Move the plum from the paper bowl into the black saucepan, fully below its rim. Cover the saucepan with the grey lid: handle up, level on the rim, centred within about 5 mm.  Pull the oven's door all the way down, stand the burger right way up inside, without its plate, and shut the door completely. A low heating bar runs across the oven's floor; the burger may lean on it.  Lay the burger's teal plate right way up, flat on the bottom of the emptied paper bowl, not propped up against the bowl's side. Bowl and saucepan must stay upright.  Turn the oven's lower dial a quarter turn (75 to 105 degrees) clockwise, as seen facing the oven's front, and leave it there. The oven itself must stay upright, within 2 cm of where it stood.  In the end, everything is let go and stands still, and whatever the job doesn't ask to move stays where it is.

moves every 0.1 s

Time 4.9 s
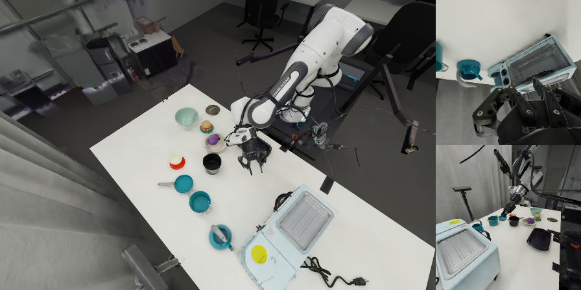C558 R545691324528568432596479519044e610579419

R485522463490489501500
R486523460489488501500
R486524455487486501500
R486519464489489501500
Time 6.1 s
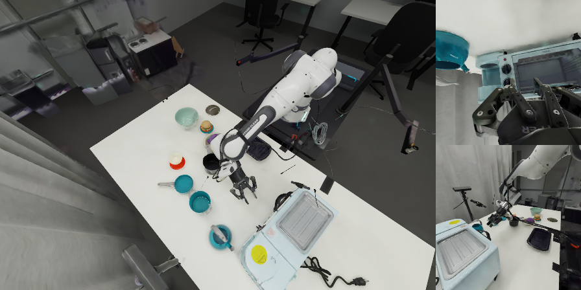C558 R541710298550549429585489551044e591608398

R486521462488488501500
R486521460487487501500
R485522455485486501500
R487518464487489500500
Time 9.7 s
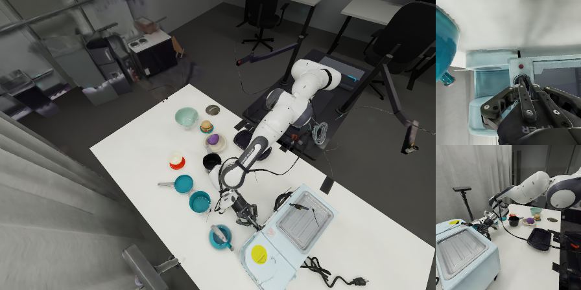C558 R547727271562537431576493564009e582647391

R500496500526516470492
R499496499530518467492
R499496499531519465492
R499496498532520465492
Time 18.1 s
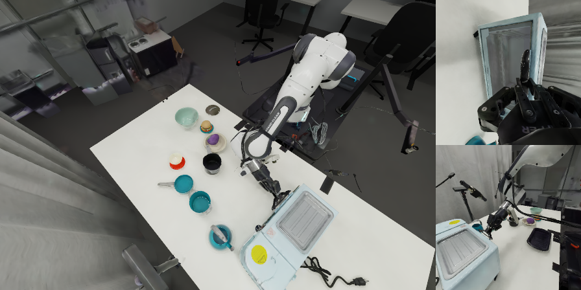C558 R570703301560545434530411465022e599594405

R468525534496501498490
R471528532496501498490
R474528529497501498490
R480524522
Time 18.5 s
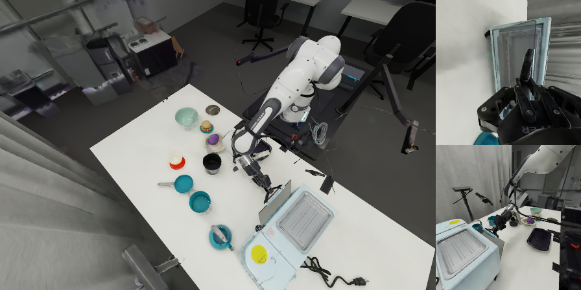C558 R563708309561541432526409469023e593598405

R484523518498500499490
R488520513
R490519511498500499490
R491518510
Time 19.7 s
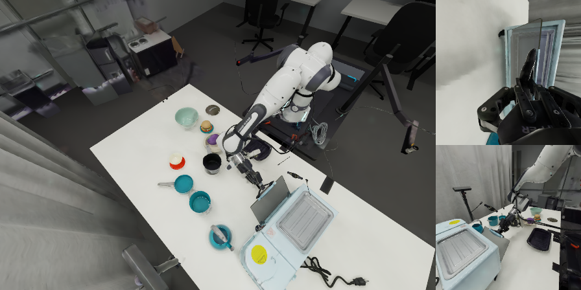C558 R557717315562537431524407473023e586605405

R499503501
R499502500
R500502500
R500502500
R500502500
R499500501500501500540
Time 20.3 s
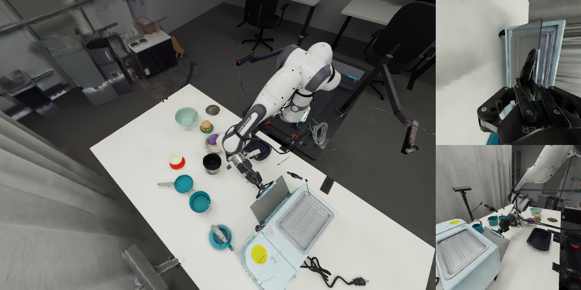C558 R557717315562537431524407473023e586605405

R499498501500501500540
R498496502500501500540
R499492502499500499540
R501489499500500500540
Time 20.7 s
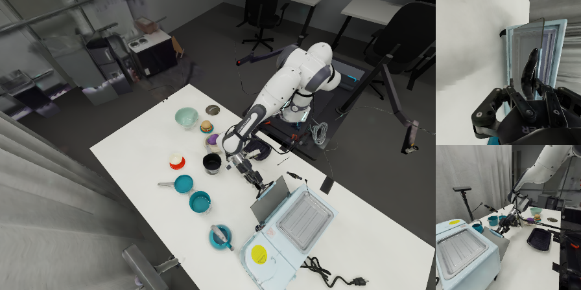C558 R557718315562537431525407472053e586606404

R503488497501500501539
R510488491504500503530
R516488486506500504522
R520491483510500507514
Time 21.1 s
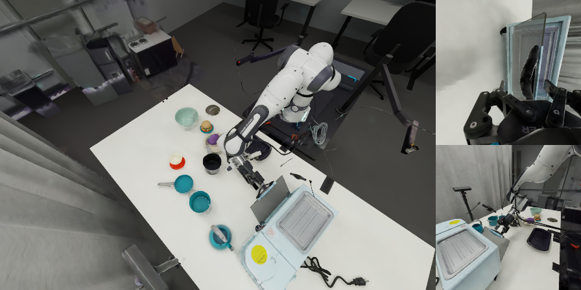C558 R558718312561541432528409470085e588605403

R522494484512500509505
R516504494515500511500
R509512506516501512500
R496516523518501513500
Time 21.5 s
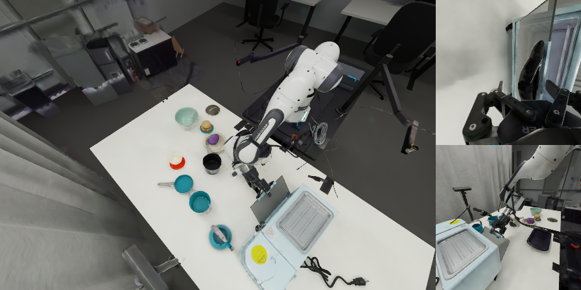C558 R561721306556554437537416460088e593603400

R486517536519501514500
R481515541520501515500
R481512541521501516500
R486511537521501517500
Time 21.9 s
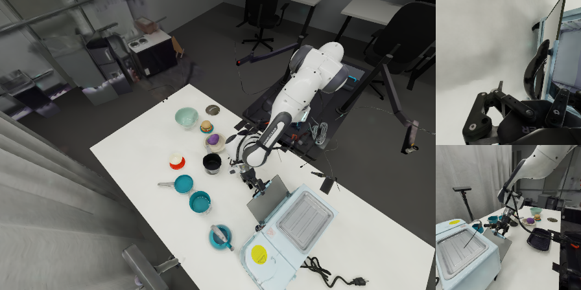C558 R554730314545574450550432446088e597602398

R491511532521501517500
R499505524516502512500
R502505522515502511500
R501506522514502510500
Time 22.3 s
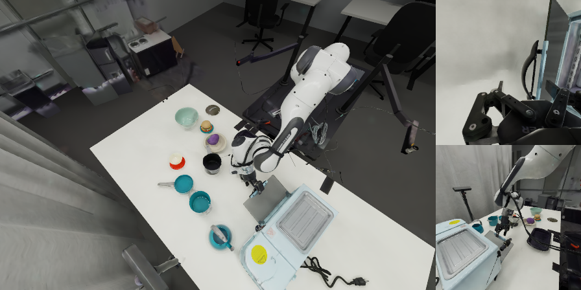C558 R550735319530589465560454435088e603601395

R499507523514501510500
R501504520510501506500
R502505517509501505500
R501506516508502505500
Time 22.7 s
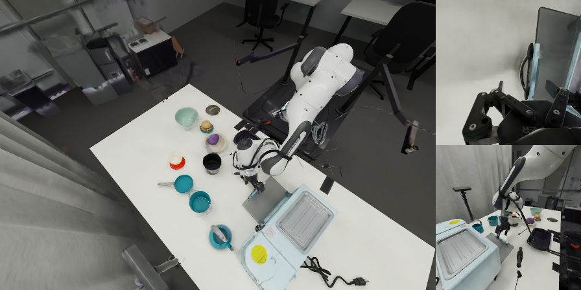C558 R549737321523594474563465431088e607602393

R500508517509502506500
R501509516509502506500
R502509515509501506500
R501509515509501505500
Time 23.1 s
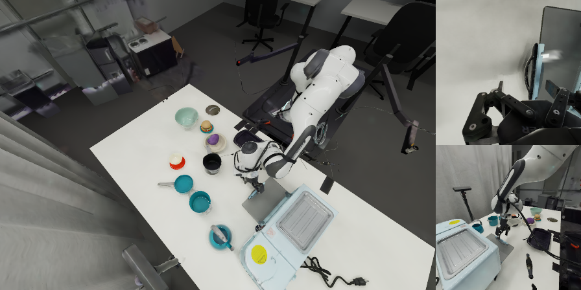C558 R548740322516597480565475429088e610603391

R501506514506501503500
R501503513504501502500
R501501511503502501500
R501499511
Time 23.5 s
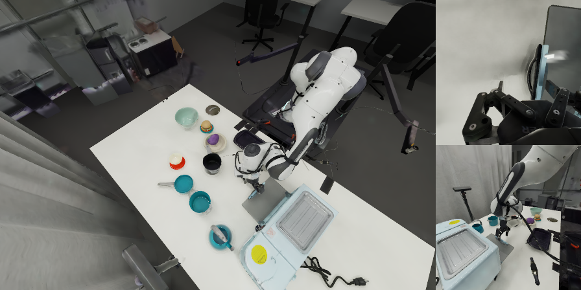C558 R548741323514598483566478428088e611604390

R502498511
R502499510
R503499510
R503499508
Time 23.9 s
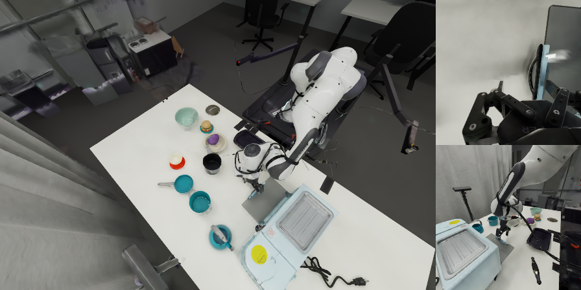C558 R547741324513598484565480427088e611604390

R504499508
R504499507
R503499505
R503499503
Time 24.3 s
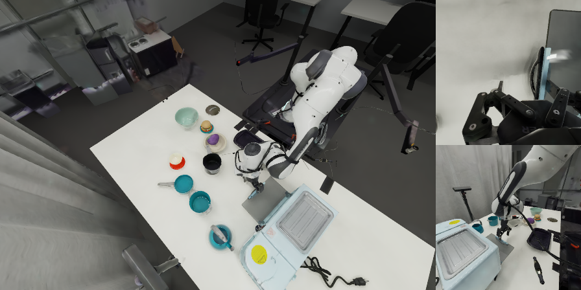C558 R548741325513598485565480426088e612603391

R502499501
R502499500
hold
hold
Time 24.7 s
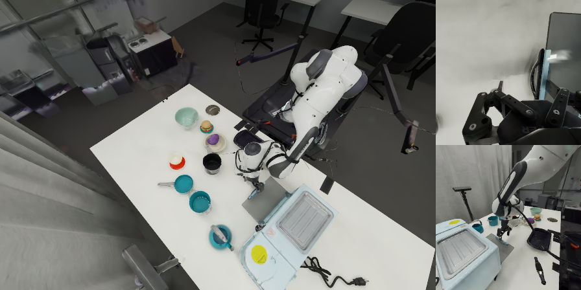C558 R548741326513598485565480426088e612603391

hold
R496479505
R491458512499501499500
R484457524498507495500
R478462538498513491500
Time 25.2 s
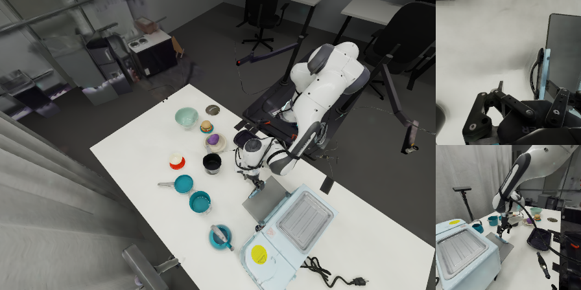C558 R547736326513598485564480426088e612599393

R478475541498514490500
R480486541498515488500
R483491537497516487500
R486493529497516488500
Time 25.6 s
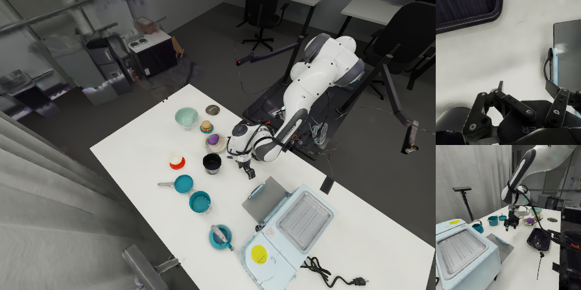C558 R539731343520596482549475417088e607594400

R484493529496517488500
R482492529496518488500
R484491526495516488500
R482490528495517488500
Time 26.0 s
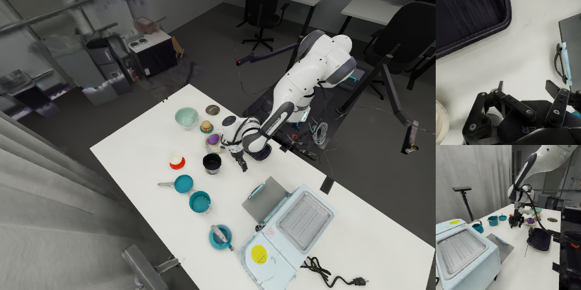C558 R533731354526594478533470410088e601593404

R480490530495518488500
R481490526495517489500
R480490528495517488500
R479490528495518488500
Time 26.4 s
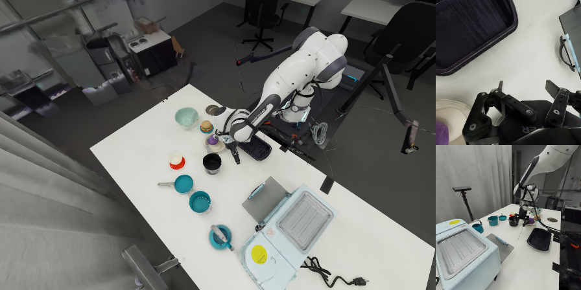C558 R528730364530591473517467407088e596593407

R479490525495516489500
R476491526495517489500
R475491525495517489500
R475492523495516490500
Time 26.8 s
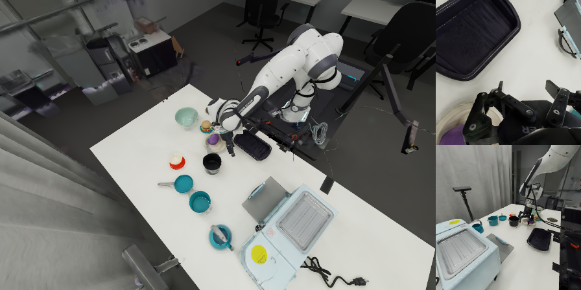C558 R523729377535587465496464407088e591593413

R478494513496512492500
R479496508496510493500
R480497504497509494500
R480499503497508495500
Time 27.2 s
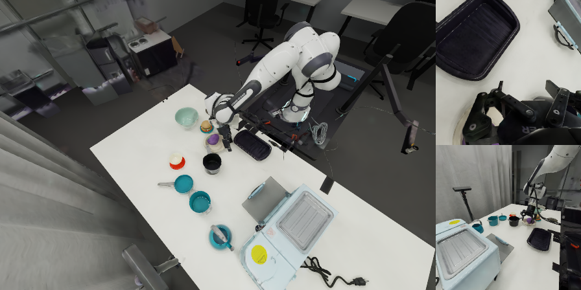C558 R520727383536584460484463408088e588593416

R480499503498507495500
R480500503497506495500
R481499501497506496500
R481500501497505496500
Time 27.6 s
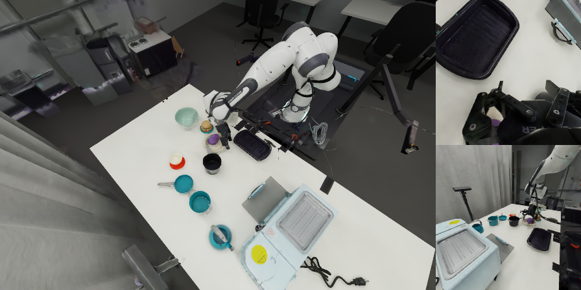C558 R519727386537583458478464409088e586594417

R482500500497505497500
R482499500497505497500
R483499498498504497500
R484499496498503498500
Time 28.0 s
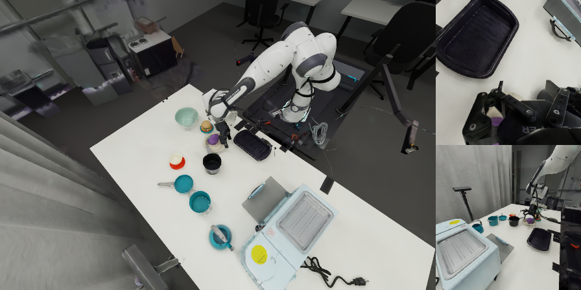C558 R517727388537582457474464410088e585595418

R485499494498502498500
R486500493498501498500
R487500493497501499500
R487500493
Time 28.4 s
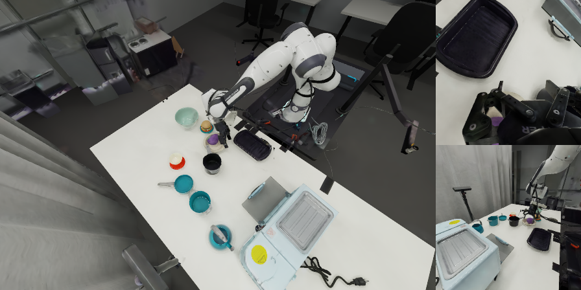C558 R517727388537582456474464411088e584595418

R487500494
R489500496
R493499497
R497499498
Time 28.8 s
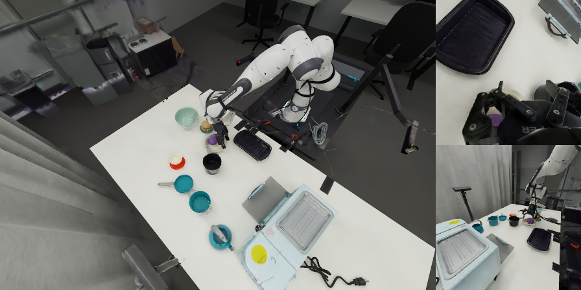C558 R514727387537581454472463412088e582597417

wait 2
R502499500
R502499500
R502499500
R502499500
R502499500
R502499500
R502499500
R502499500
R502499500
R502499500
R502499500
R502499500
hold
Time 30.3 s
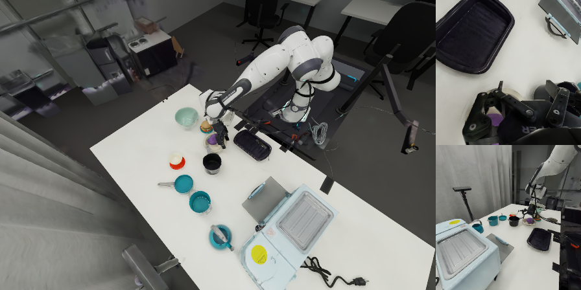C558 R514727387537581454473462411088e582598417

hold
R497499504500503499500e499501501
R487501515501510496500e492508502
R472504532500520491500e481518503
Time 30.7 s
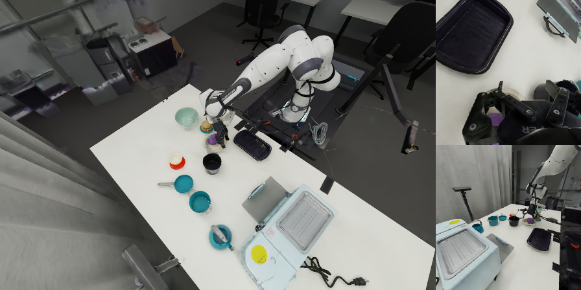C558 R513726388536580452469462413088e581598418

R457506553500530485500e469532507
R442509572499538481500e457547511
R430511588498542479500e448561516
R425510596497542477500e444573522
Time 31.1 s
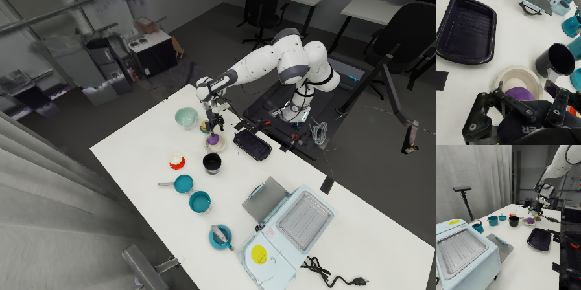C558 R501724405527574438437465430088e575603421

R429509598497539476500e444581527
R438509595497534476500e448586532
R451510586497527475500e455588536
R466512573497520475500e463587538
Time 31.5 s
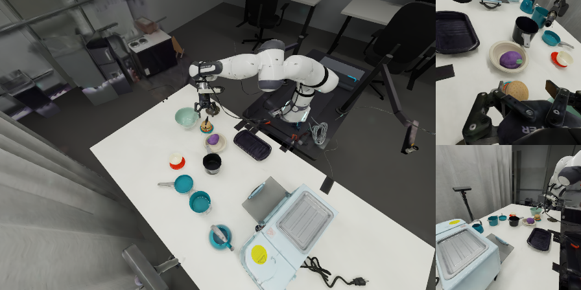C558 R480720435510564424409474467088e562620429

R480515558497513475500e470582538
R493520543498507476500e478574536
R501523529499502478500e484564532
R505524517500499482500e490550525
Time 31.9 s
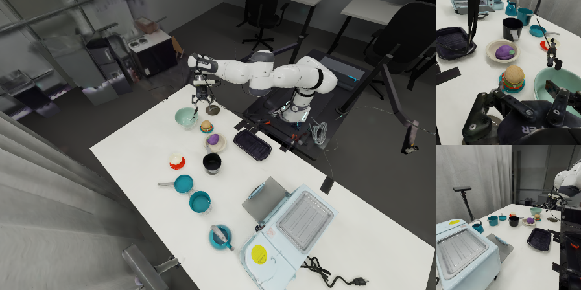C558 R474718452507558419402488483088e555636438

R506523507501497486500e494536517
R506520501502497489500
R505516499502497491500
R505513499502498492500
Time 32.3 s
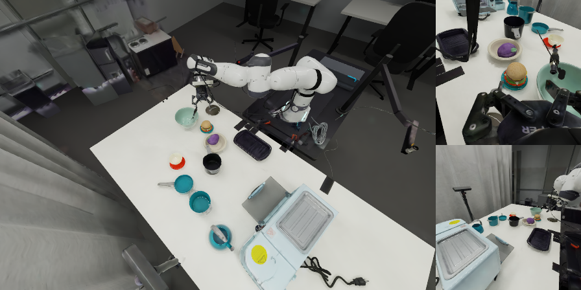C558 R474721454511557419402494483088e554642441

R505512500501498492500
R505513500501498493500
R504513500501498494500
R503510500500498496500
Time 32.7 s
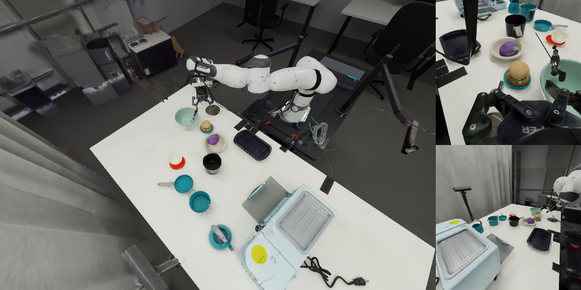C558 R476723454515557419402499482088e553644442

R501505500
hold
R498496500
R498495500
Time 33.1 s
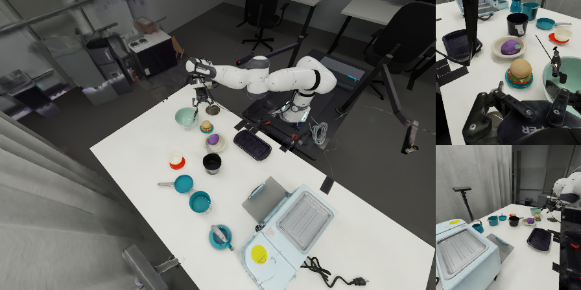C558 R476724454517557420402501480088e553646443

R498496499
R499497499
R500498498
R500498499
R500498499
R500498499
R500498499
R500498499
R500498499
R500499499
hold
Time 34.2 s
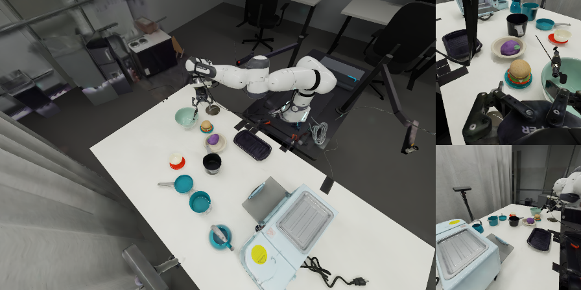C558 R476724454517557420402501480088e553646443

hold
hold
hold
hold
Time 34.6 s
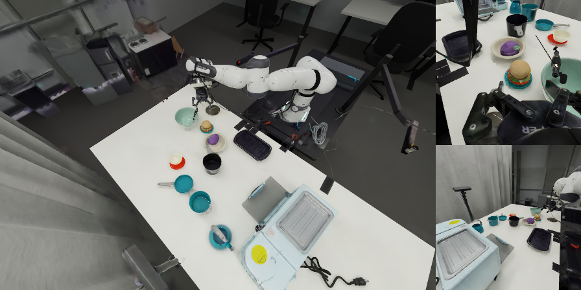C558 R476724454516557419402500481088e553646443

hold
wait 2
R502508487
R504516475
R505522465
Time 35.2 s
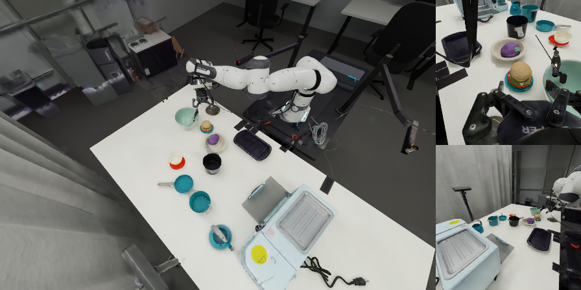C558 R477725450517556419402501481088e553646441

R504522468
R503522472
R502519479502501502500e504496482
R501517485502501502500e503495487
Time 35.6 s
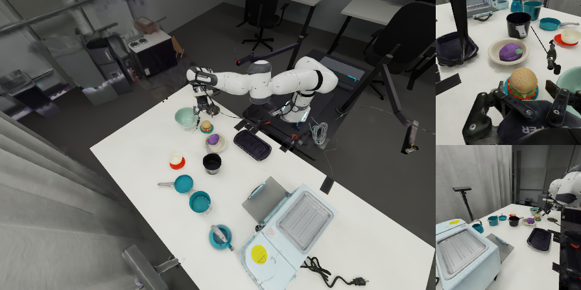C558 R478731440518556419402502480088e555646433

R501514489
R502510492
R501508495
R501509497
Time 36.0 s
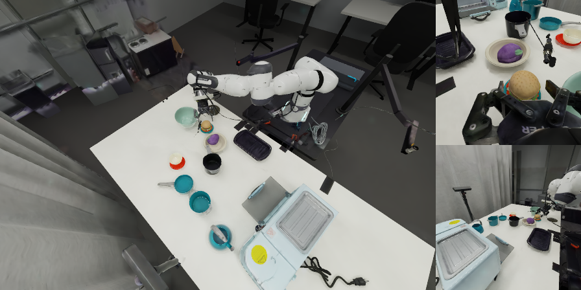C558 R479734435517556419402502481088e556646431

R501509497502500502500
R501509498502500503500
R501509498502500503500e501494498
R500508499502499503500e500494500
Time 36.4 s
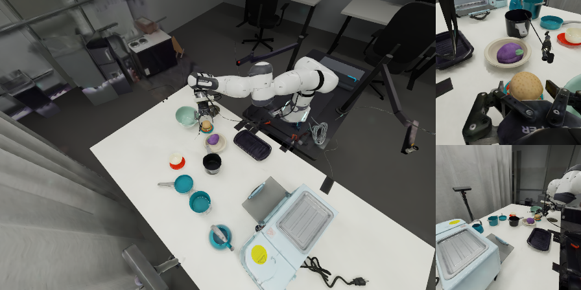C558 R480736433517556419402502481088e556646429

R499505501
R499502504
R499501506
R499502507
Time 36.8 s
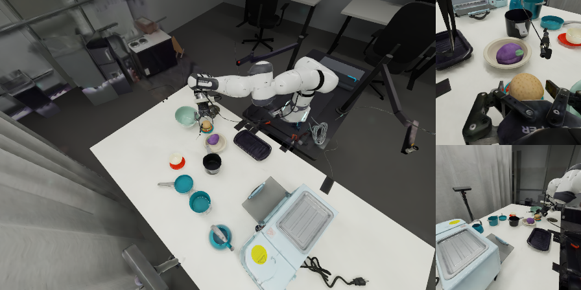C558 R480736432516556419402501481088e556645429

R499503507
R499502506
R499502504
R499501503
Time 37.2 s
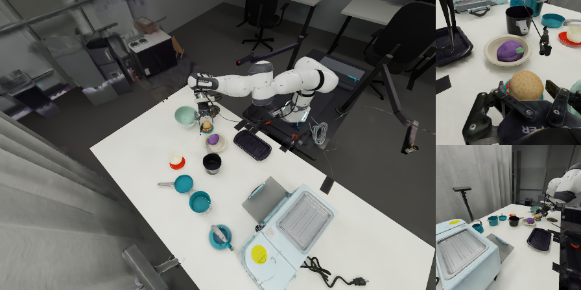C558 R480737433516558420402500480088e556644429

hold
hold
hold
hold
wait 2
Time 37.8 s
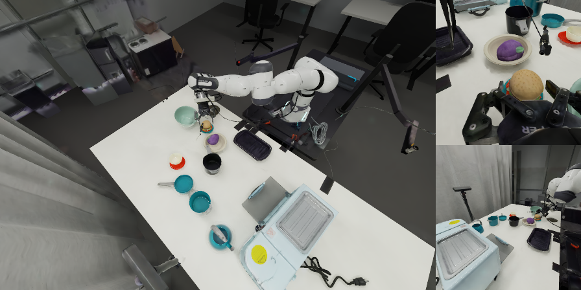C558 R479737434516558420402500481088e556644429

R500500499500500499460
R500500499500500499460
R500500499500500499460
R500499500500500499460
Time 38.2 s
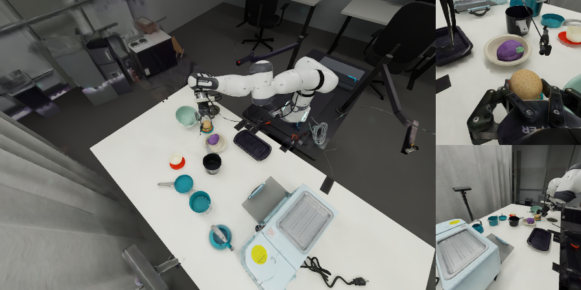C558 R479737434516558420402500481066e556644429

R500500500500500499460
R500500500500500499460
R500500500500500499460
R500500500500500499460
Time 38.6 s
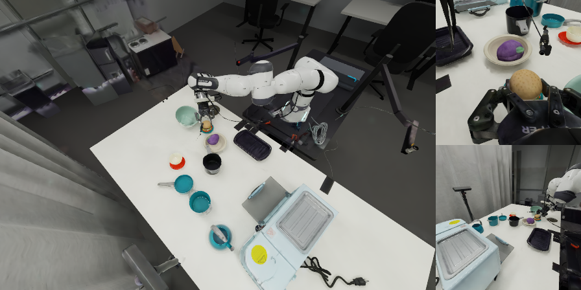C558 R479737434516558420402500480064e556644429

hold
hold
hold
hold
R500485500
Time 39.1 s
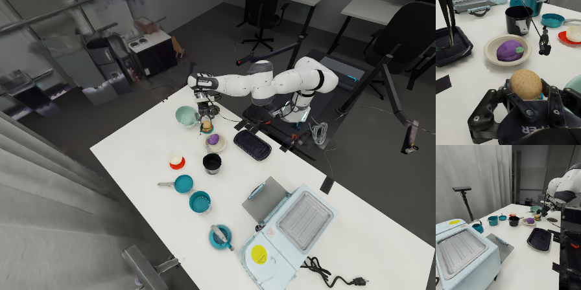C558 R479737434516558420402501481064e556644429

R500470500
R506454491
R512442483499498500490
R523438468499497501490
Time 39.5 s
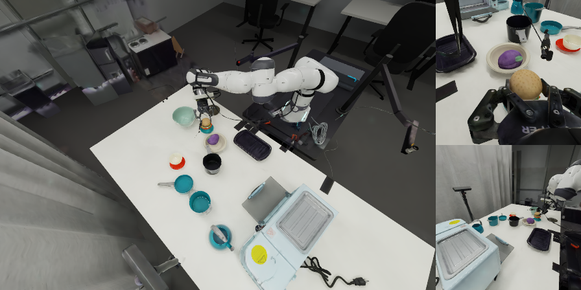C558 R479726432518557420402501479063e558638428

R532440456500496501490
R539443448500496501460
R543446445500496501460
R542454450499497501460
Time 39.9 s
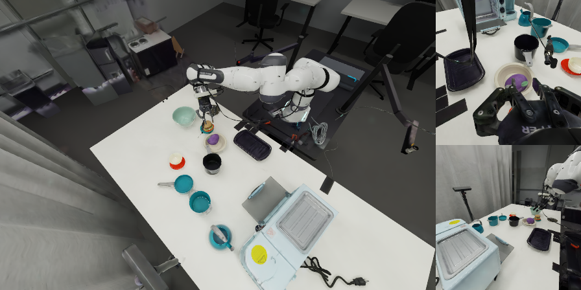C558 R486712420523558422404501473041e564629418

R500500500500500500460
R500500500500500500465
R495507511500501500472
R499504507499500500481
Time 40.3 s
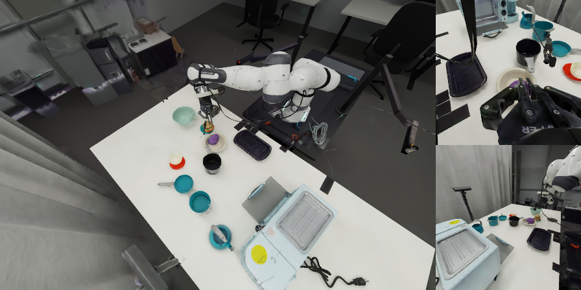C558 R489709416524558422404502472010e566625415

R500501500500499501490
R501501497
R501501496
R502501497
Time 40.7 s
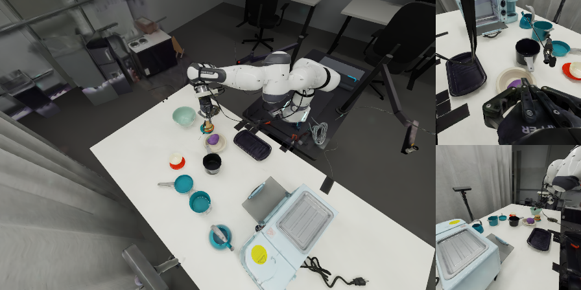C558 R488709416524558422404502472000e566625415

R502502498
R502502498
R502502500
R501501501
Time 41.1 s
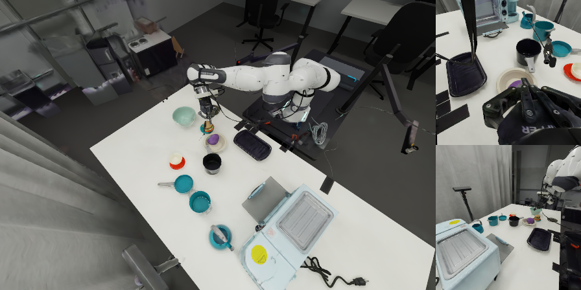C558 R489709415525558422404502471000e566626415

hold
R499499502
R499499501
hold
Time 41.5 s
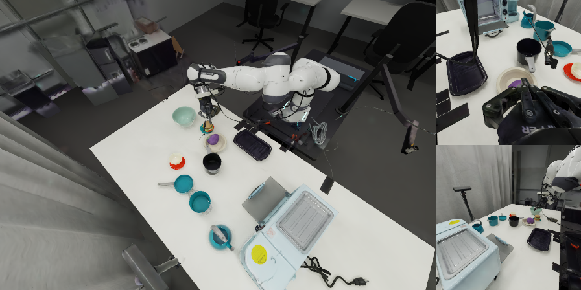C558 R489709416525558422404501471000e566626414

hold
hold
hold
hold
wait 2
